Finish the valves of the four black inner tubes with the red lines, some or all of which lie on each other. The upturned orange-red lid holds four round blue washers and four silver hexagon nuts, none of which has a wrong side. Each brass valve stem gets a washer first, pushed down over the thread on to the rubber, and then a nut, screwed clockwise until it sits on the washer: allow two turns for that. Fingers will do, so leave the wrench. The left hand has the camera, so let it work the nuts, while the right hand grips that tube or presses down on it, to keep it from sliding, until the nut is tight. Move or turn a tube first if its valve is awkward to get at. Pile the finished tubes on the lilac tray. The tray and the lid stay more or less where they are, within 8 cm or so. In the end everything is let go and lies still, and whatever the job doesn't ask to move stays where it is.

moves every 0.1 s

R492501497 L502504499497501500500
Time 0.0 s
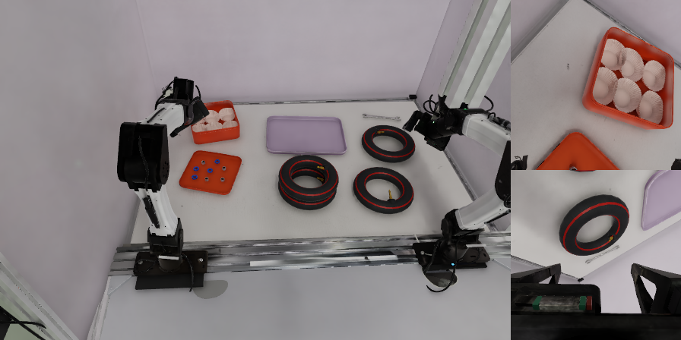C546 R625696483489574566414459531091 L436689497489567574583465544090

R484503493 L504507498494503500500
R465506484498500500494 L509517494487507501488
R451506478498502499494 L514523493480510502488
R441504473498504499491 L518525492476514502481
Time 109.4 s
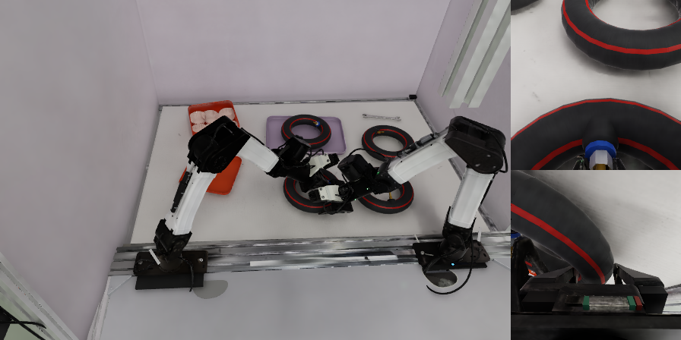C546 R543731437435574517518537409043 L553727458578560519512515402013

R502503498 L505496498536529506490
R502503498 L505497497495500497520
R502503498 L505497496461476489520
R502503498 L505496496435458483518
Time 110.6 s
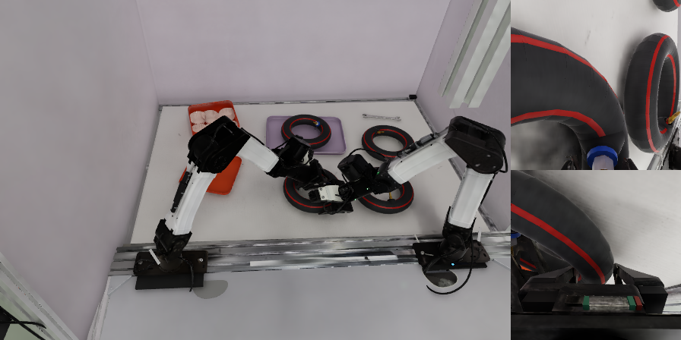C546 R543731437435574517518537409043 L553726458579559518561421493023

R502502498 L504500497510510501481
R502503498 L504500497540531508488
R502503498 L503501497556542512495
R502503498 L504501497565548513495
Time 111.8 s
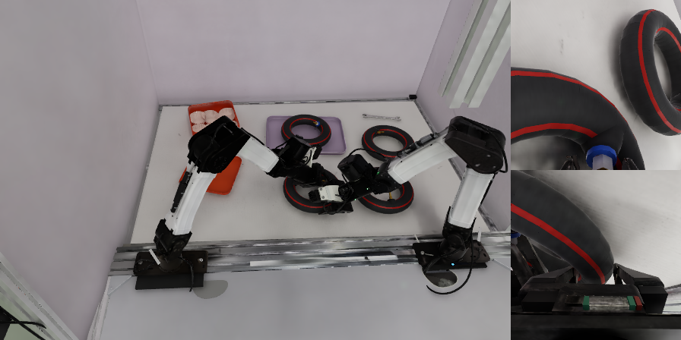C546 R543731437435574516519537409043 L553726458578559518560436452027

R502503498
R502502498
R502502498
R502503498
R502502498 L496495499500500501500
R502502498 L492491498499500502500
R502498498 L479480496498500507500
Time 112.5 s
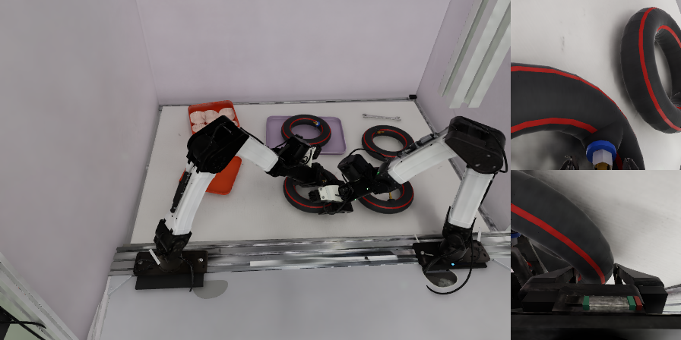C546 R543731437435574516519537409043 L553726458578560518560436453027

R502494498 L467471494497499510500
R501483498 L448467497495497515500
R501472499499500500490 L432469502494495518500
R500461500 L418478509491492521500
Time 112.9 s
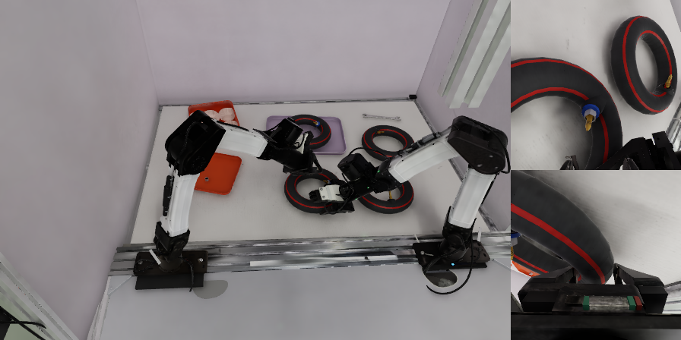C546 R545731436437576515520535408043 L540709457572567518567439457027

R498454501 L411486510489491523500
R492451503502500504490 L409492509487491524505
R487448506504500507490 L409492509487491524505
R484449508505500509490 L409496508488491523500
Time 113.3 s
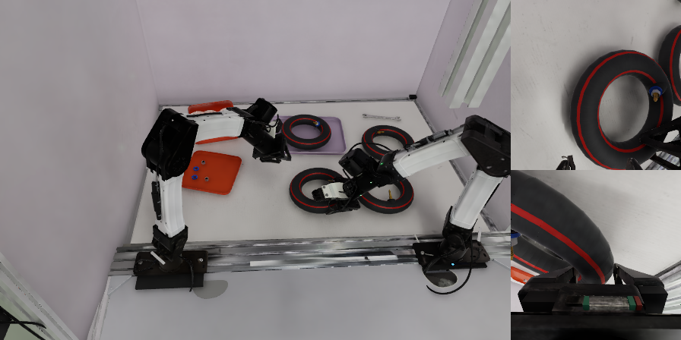C546 R548728434443581512522529407043 L517704462559579519580448470032

R481450510506501511490 L407501507488492523500
R479452512507501513490 L406506505487493522500
R478454512507501514490 L406508505487493522500
R478455513508501514490 L409514505487493522500
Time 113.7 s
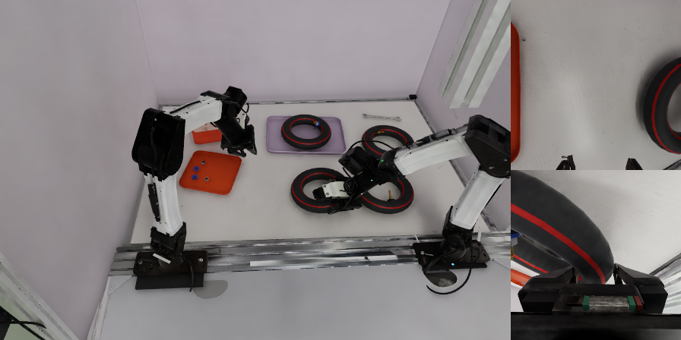C546 R549727433445583510523527407043 L486703468538591517592463488032

R477454513508501515490 L411521504487493522500
R476454513508500515490 L417536504486494521500
R476454513508500515490 L421550504485494521500
R477457513508500514490 L429559505485494520500
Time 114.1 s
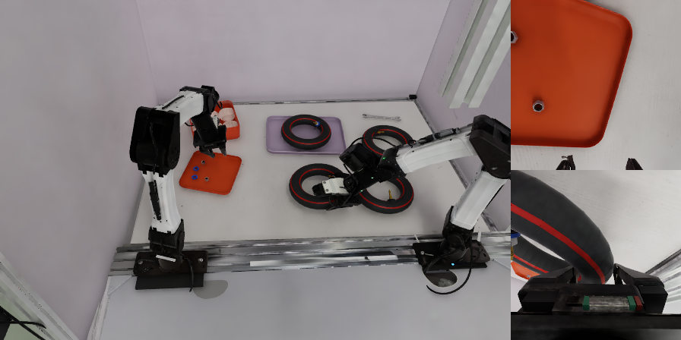C546 R548723434442581512522530407043 L464707471523596513597477500032

R483469509506501511490 L434562502485495519500
R490485505503500506490 L444556499487496517500
R496498502 L451550499489497514500
R499503500 L464538498491498511500
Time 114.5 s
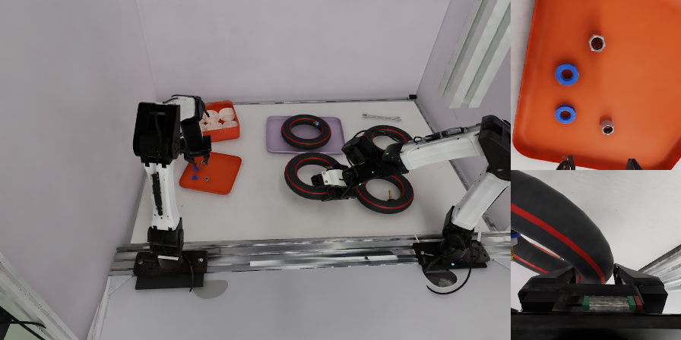C546 R543715437435574516519537409043 L446721474507600505599493510032

R500503500 L473531497492499508500
R500503500 L483524494493500506500
R500503500 L489520493493501504500
R500504500 L492517491493501503500
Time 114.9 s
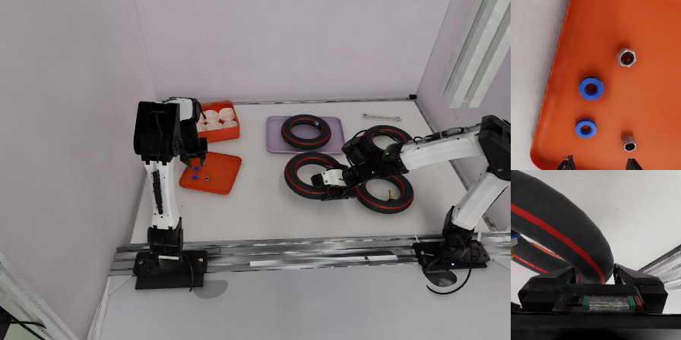C546 R543715437435574516519537409043 L443724475503600505599497511032

R500504500 L493517490493501503500
R500504500 L493517490493501503500
R500503500 L493517490493501502500
R500502499 L494516490493501502500
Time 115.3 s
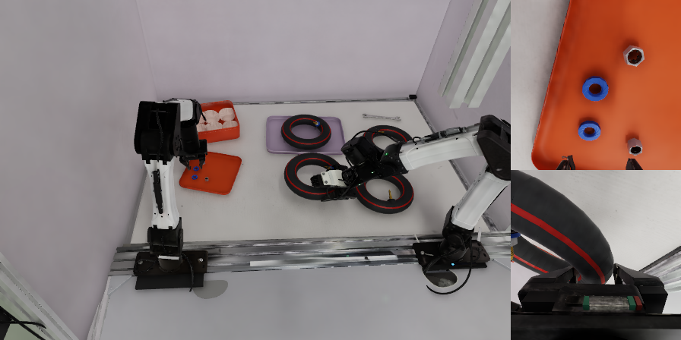C546 R543716437435574516519537409043 L442726474501600502599498510032

L496511493495501501500
L498504497
hold
hold
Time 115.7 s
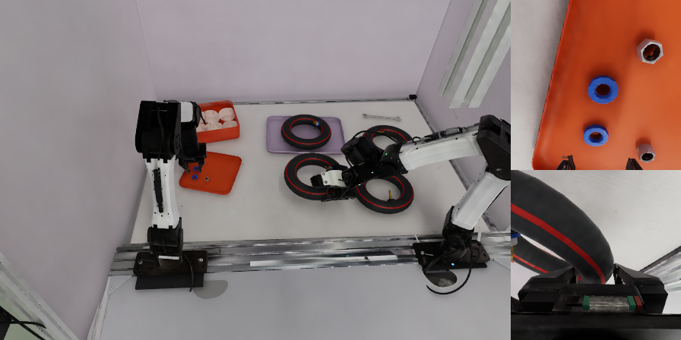C546 R543716437435574516519536409043 L441729473501600499600499509032

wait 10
R501499509500501500490
R500498518
R500495541500504500490
R501494560500505499490
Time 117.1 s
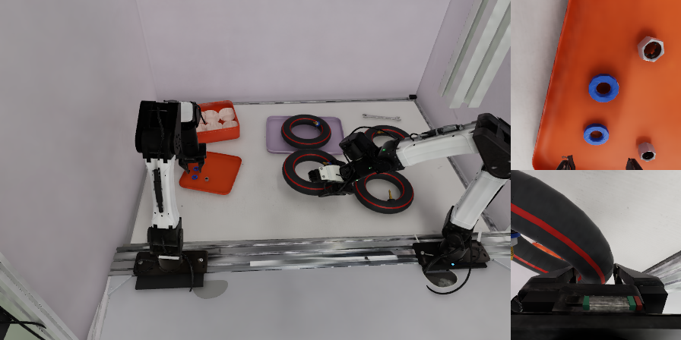C546 R541714443434573518516536408043 L441729473501600499600500509032

R503492575500506498490
R504492578500505498490
R504493575499503497490
R505495572499503497490
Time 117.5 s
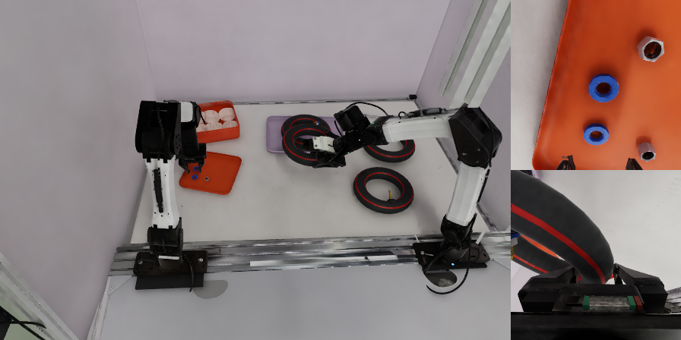C546 R540709471436572526505538408043 L441729473501600499600500509032

R505497571498502497490
R506497571498503497490
R506498572497503497490
R507497572497503496490
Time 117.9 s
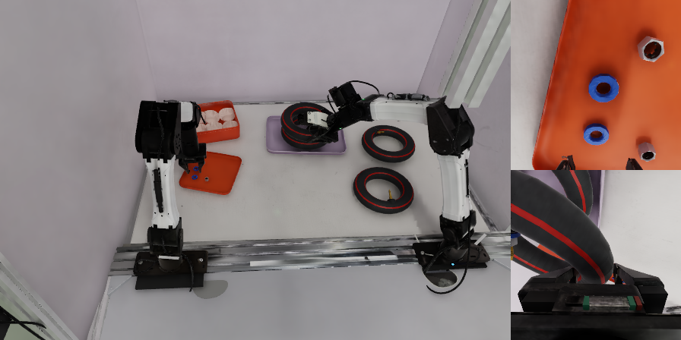C546 R539705497437571532498539408043 L441729473501600499600500509032

R508510556496502496490
R509522541495501496490
R510534515494499496490
R508537501494498496490
